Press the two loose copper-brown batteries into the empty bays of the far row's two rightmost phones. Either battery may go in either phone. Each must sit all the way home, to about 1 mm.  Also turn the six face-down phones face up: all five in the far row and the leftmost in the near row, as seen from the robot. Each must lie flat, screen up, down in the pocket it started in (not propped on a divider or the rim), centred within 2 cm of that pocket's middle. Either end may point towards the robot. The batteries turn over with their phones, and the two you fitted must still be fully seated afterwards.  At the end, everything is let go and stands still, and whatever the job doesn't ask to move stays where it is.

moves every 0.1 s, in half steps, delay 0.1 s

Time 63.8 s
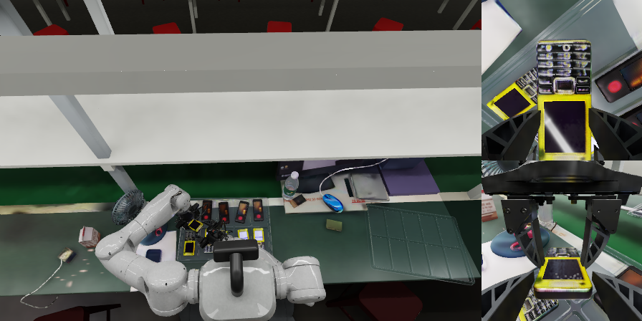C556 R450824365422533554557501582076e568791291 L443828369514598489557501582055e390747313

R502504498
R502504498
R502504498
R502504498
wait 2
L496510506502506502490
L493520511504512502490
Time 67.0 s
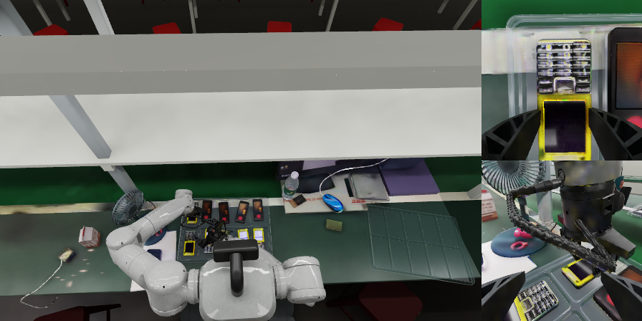C556 R450824364423533554557501582079e568791291 L437846390500599516600500501055e395749320

L500508500500500500514e502494506
L500504500500500500506e500492506
L498498506
L498498504
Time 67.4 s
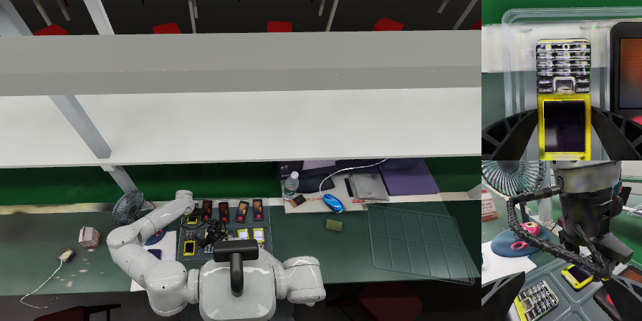C556 R450824364423533554557501582079e568791291 L437847389500599516600500500061e395748320

hold
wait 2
L500488502
L500478500
L500470502
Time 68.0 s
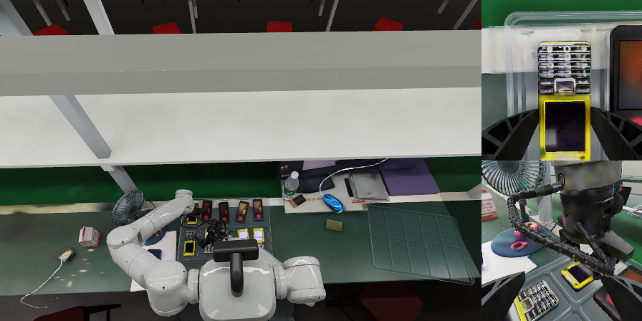C556 R450824364423533554557501582079e568791291 L437846389500599516600500501061e395748320

L498468502
L498480502
L498492500
hold
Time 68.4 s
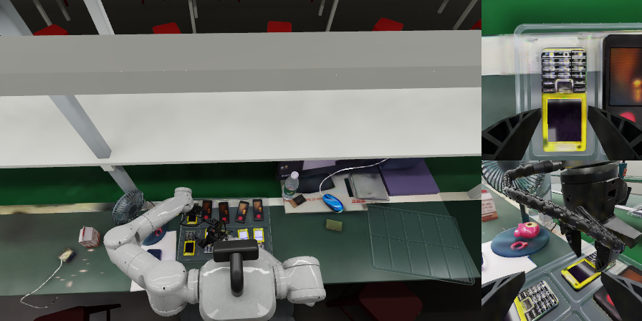C556 R450824364423533554557501582079e570791290 L437842390500599516600500501061e394746320

hold
R542504522500508500500e523494494
R621506560500520498500e564480483
R647502570500524496500e576474480
R585498541502514496500e543484489
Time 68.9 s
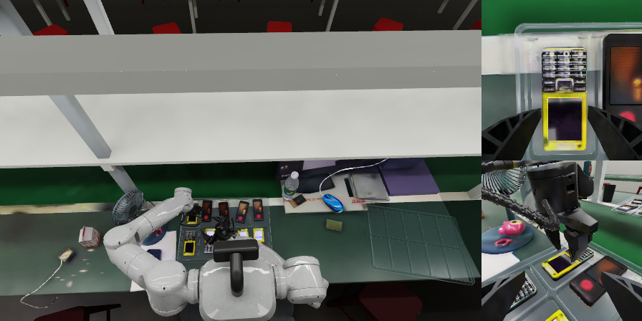C556 R468825373429535561566500575079e575789289 L436842389500599516600500501061e394746320

R519496510
hold
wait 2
L522502520e518508520
L573500558e559520559
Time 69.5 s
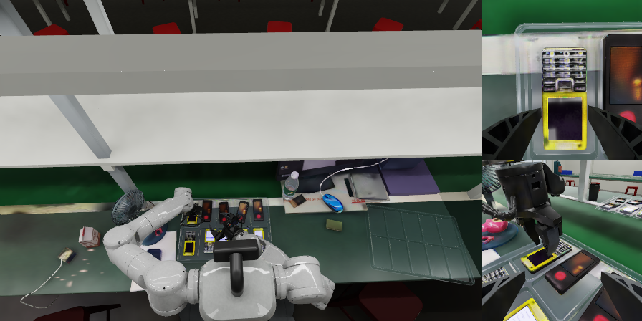C556 R471825374430535563567500575079e579788288 L437842390499599516600501501061e397747323

L625494585500504498500e599526588
L620488572e592518576
L563492535e549506536
L517498509
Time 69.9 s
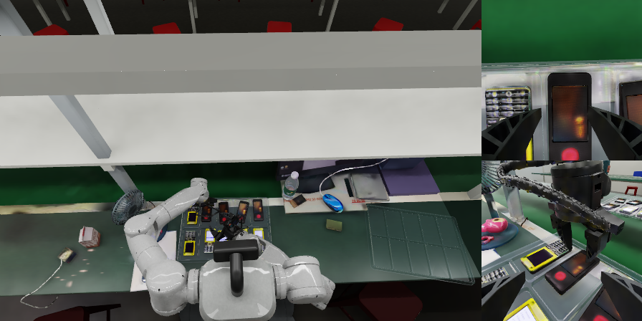C556 R471825374430534563567500575079e579788288 L456841402501599516600500499061e408750332

hold
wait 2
L502510502
L504518502
L502522500
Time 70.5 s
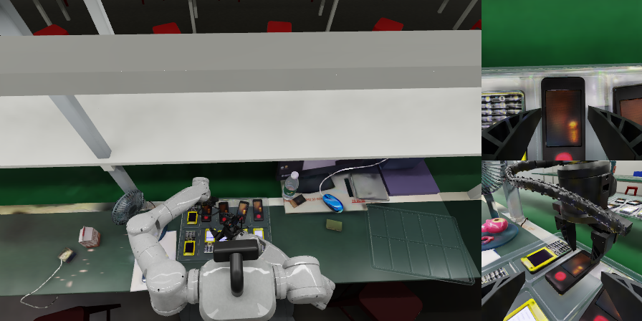C556 R471825374430534563567500575079e579788288 L456842403500599516600500500061e410751333

L502524496
L500520498
L500514498
L504508498500504502500
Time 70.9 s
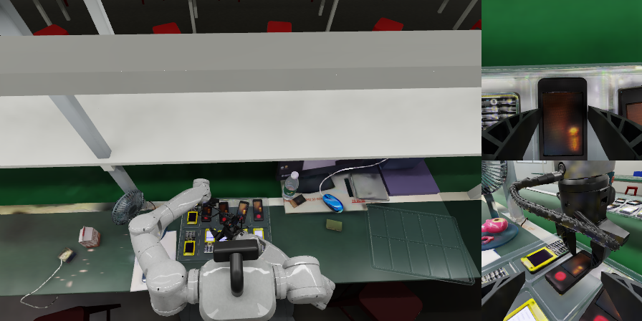C556 R471825374430534563567500575079e579788288 L456845403500599516600500499061e411751334

L508504499500510502500e505488510
L512502499498514500500e505484512
L510500501500514500500
L506502504502506500500
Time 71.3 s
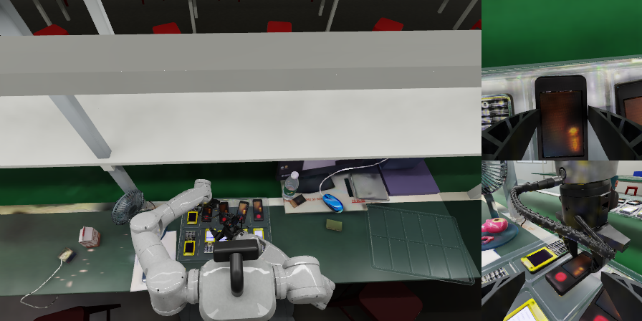C556 R471825374430534563567500575079e579788288 L458846403501599516600500492061e412750335

L504508500
L502510500
L500510498
L500506498500500500483e503492506
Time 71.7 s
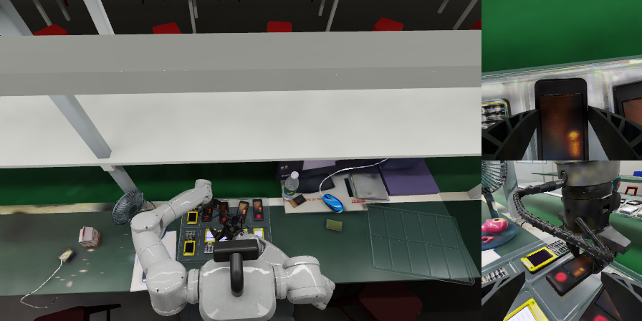C556 R471825374430534563567500575079e579788288 L458847403501599516600500491061e412750335

L502504498500502500483e503490506
L502498502500502500489
L502498502500500500490
L500498502500500500490
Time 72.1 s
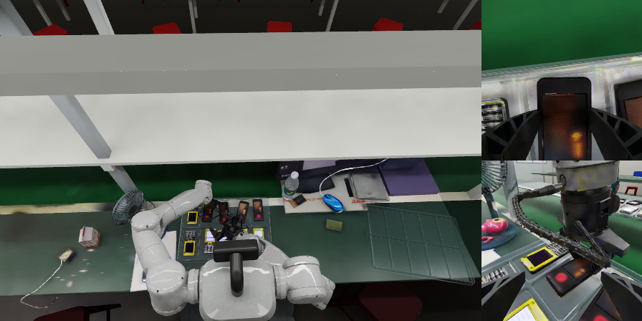C556 R471825374430534563567500575079e579788288 L458848403501599516600500491055e412749336

L500488498
L500478496
L499472492498494500490
L497472490496488498490
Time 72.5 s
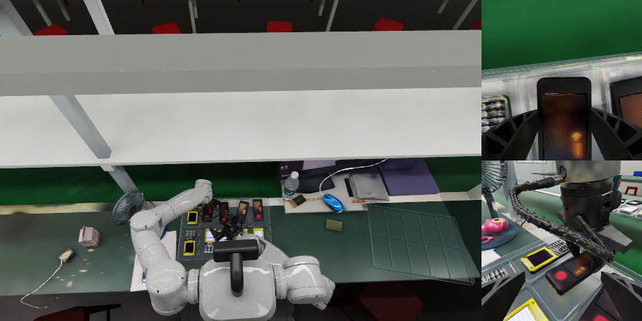C556 R471825374430534563567500575079e579788288 L458845401501599515600500492055e411748336

L497474486492476495490
L495478484488466495490
L497480482488464495490
L495482482488464495490
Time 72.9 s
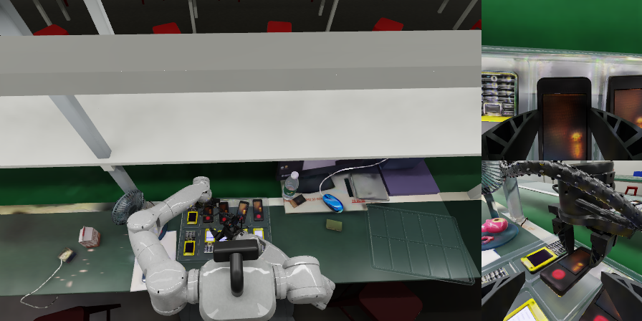C556 R471825374430534563567500575079e579788288 L458840397502600508599497514055e410747335

L496484478486464495490
L498488476486464495490
L497494486492478495490
L497496486492482497490
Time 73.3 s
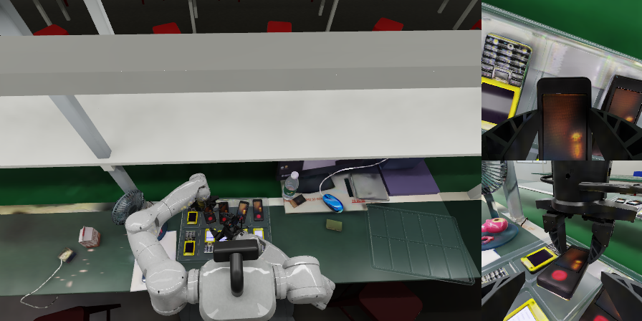C556 R471825374430534563567500575079e579788288 L457838394504600500593496536055e409747335

L497494482490476497490
L499494482492478497490
L497494484492478497490
L499494484492478495490
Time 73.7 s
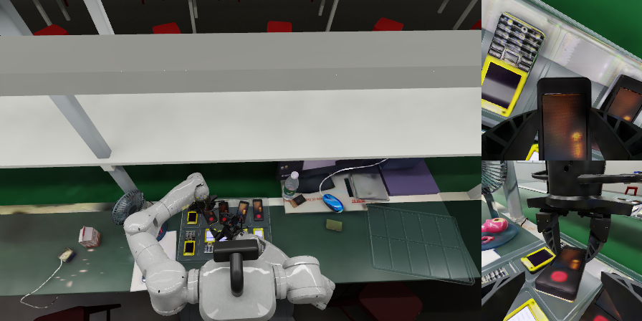C556 R471825374430534563567500575079e579788288 L457836391507600495586497551055e408747334

L497494486492480495490
L497494486494484498490
L499490482492476497490
L502486476488468495490
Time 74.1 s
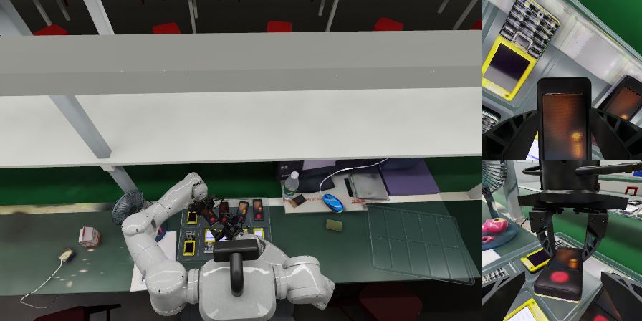C556 R471825374430534563567500575079e579788288 L458835388510599492577497564055e406747332

L502482480488472495490
L503478482490480497490
L503486490496490498490
L500494498
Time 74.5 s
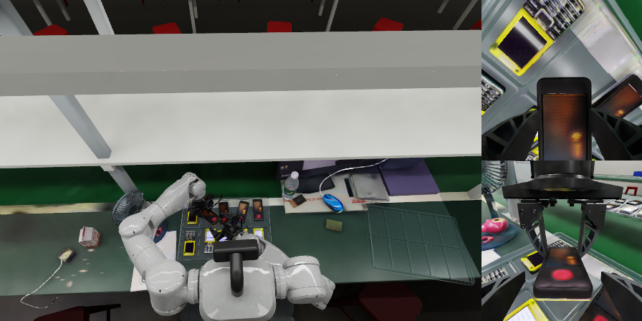C556 R471825374430534563567500575079e579788288 L458831385514598487567500574055e404747331

hold
hold
hold
R500496500500500502479
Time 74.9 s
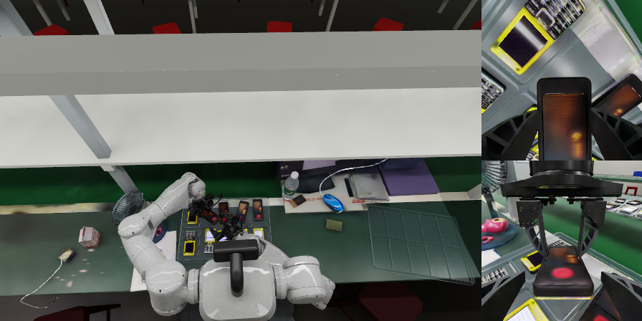C556 R471825374430534563567500575079e579788288 L458831385514598488567500575055e404747331

R498494502498500502479
R498496500498500502473
R498496500500500500484
R500498500500500500490
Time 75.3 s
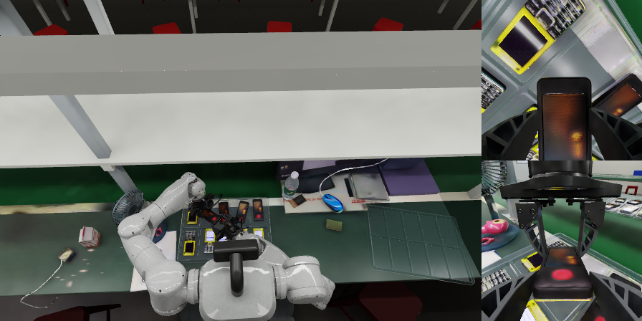C556 R471824374430534562567501575055e579788288 L458831385515598488567500575055e404747331

R500498500500500500490
R500498500500500500490
R500498500502498498490 L500500500500500502516
R500498500504498496490 L500500500500500502516
R500498500530486474490 L502500500500500500511e504514496
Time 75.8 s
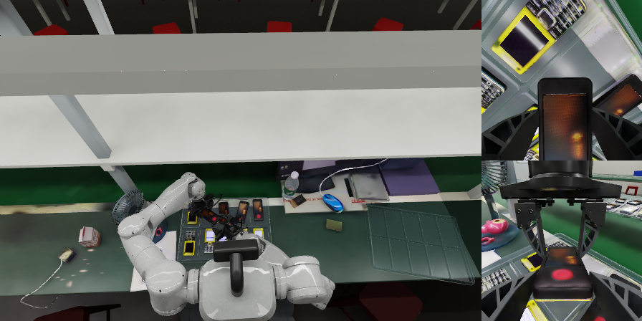C556 R471824374430534562566499575055e580787290 L458831384514598487566500575068e404747331

R500500500552474452490 Le502514494
R500502498567466439490 L502504496
R500500498576462434490
R500504496576460430490
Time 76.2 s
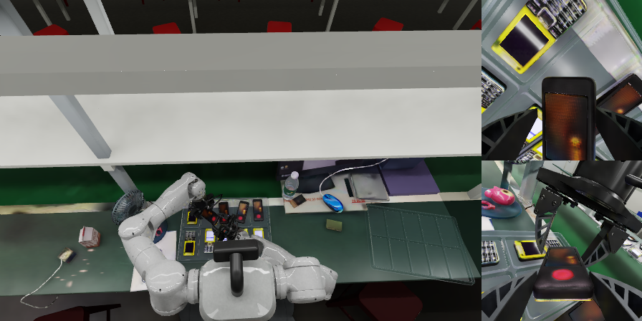C556 R471823375430533563537441572055e584784299 L458831384514598487566500575069e404748330

R500504498576460430490
R500504498578462430490
R502506498578462430490
R500506496576462430490
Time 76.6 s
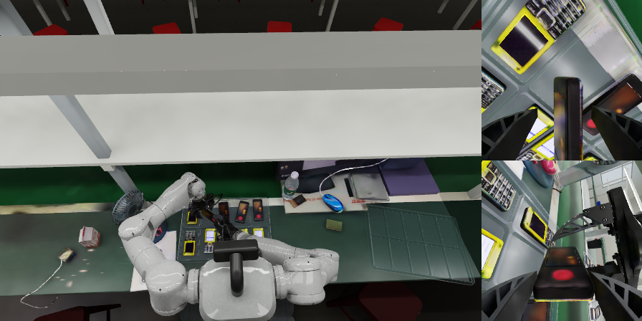C556 R470823374430533563480406528055e587777313 L458831385514598488566500575069e404748330

R502504500576462430490
R502502500578462430490 L500500500498500502500
R504502500578462430490 Le506510500
R502504500578462430490 Le504510498
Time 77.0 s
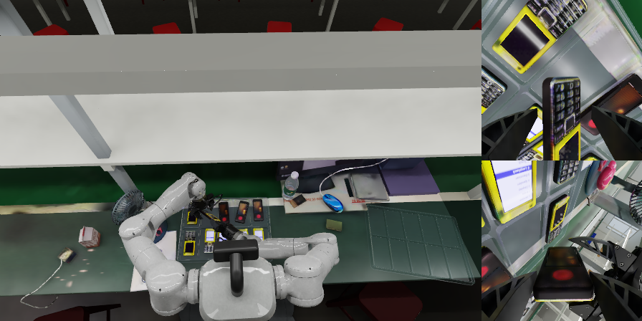C556 R471824374430534563436431466055e587770325 L458831385513598487566501575069e405749330

R498502500578462430490
R500502500571464438490 L498502500500500500495
R500500500565468443490 L500500500500500500495
R502500502535484467490 L498500500500500500476
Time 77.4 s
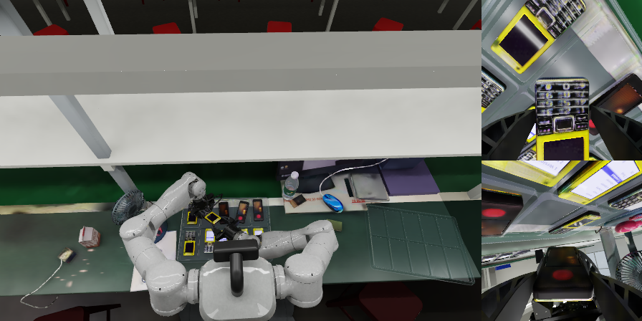C556 R471824374430534563432494427055e585764334 L458831385514598487566500575065e405750330

R498498500509494493490 L498500500500500500479
L500500500500500500487
L500500500500500502489
L500500500500500502489
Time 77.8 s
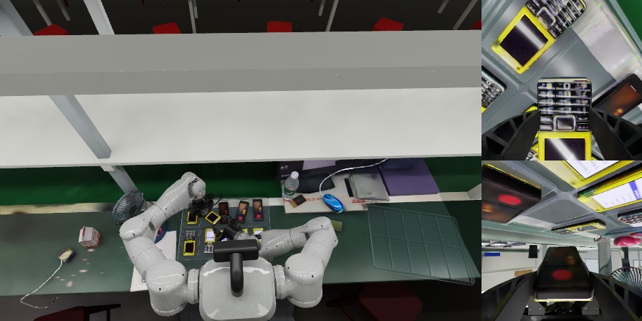C556 R471824374430534562434499425055e584762336 L458831385514598487566501575055e405750330

L500500500500502500489
R500498500500500500526
R502498498500500500526
R504500498500502500519
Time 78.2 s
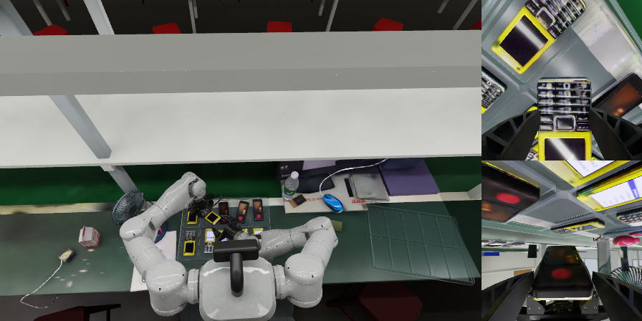C556 R470824374429534562434499425077e584762336 L458831384514598487567501574055e405750330

R504502500
R502504500
R502504500
R502504498
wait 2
L498510506502506502490
L495520512506512502490
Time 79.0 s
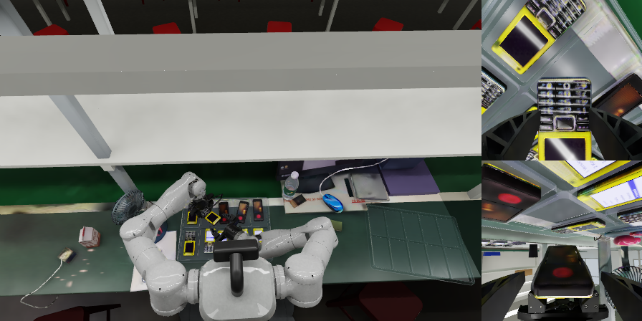C556 R471824374430534562433499426080e585762335 L458832385513598487568501573055e406750330

L499522518510524503490
L501520518512530505490
L504514520513532507490
L504510520514532505490
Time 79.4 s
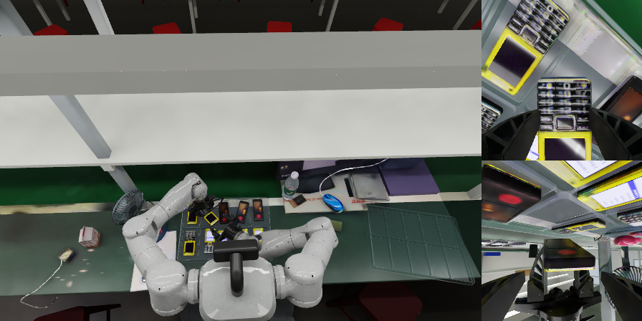C556 R471824374430534563433499426080e585762335 L457836388507599493581499559055e407750332

L506508521514534505490
L506508521514534505490
L510508521514534505490e505484512
L508510519514534505490e503482512
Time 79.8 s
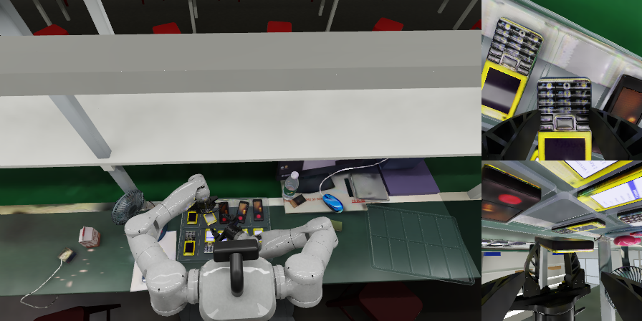C556 R471824374430534563433499426080e585762335 L457839393503600501592497538055e408750333

L506508521515534507490
L508508519514534505490
L511512515514534505490
L509514517514532505490
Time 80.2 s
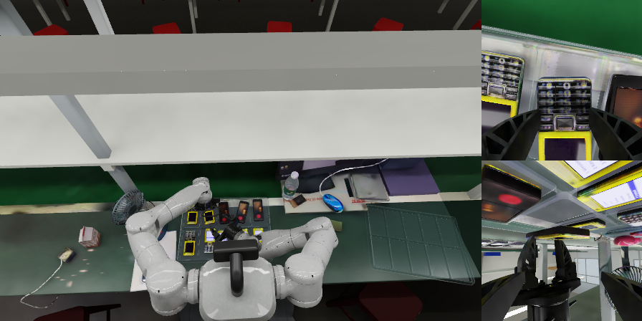C556 R471824374430534563433499426080e585762335 L458841397499599511599499514055e409748334

L509516511508524505490
L507518509504514502490
L505516508504510500490
L502516502
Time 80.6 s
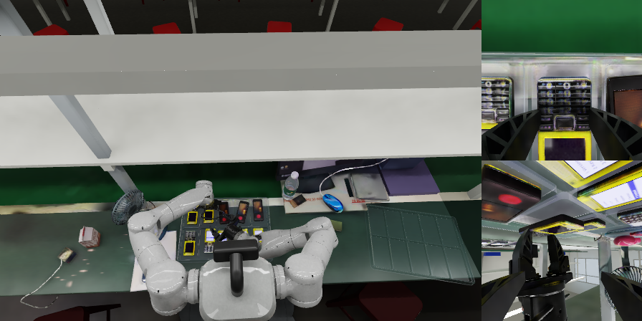C556 R471824374430534563433499426080e585762335 L459844399499599516600501502055e410749335

L502518500
L504514500
L504512498
L502510498
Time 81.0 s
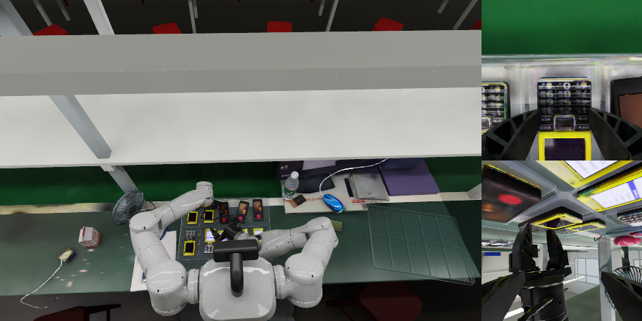C556 R471824374430534563433499426080e585762335 L459846400499599517600501501055e411750335

L502508496500500500514
L502504498500500500506
hold
hold
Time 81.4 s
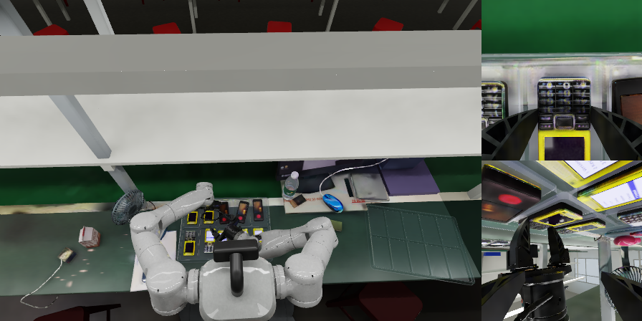C556 R471824374430534563433499426080e585762335 L459847400499599517600501501061e411750335

hold
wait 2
L502490498
L500478498
L500468500
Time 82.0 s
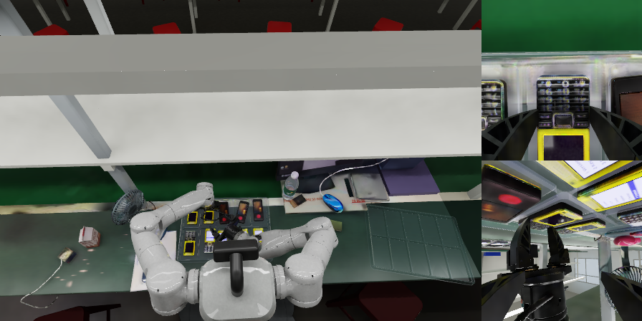C556 R471824374430534563433499426080e585762335 L460846399499599516600501501061e411750335

L498466504
L500478504
L500490504
L500496502
